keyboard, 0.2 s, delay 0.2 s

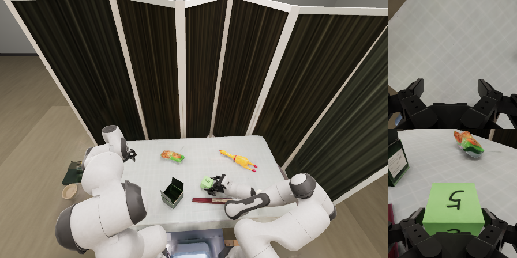R 130 1107 532, -72 53 44, 52 -1 86, 85. L -392 908 552, 0 100 0, 66 0 75, 85. Camera 1150, 2 72 70, 100 -3 0

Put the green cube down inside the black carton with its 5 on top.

R> r1 L> x1
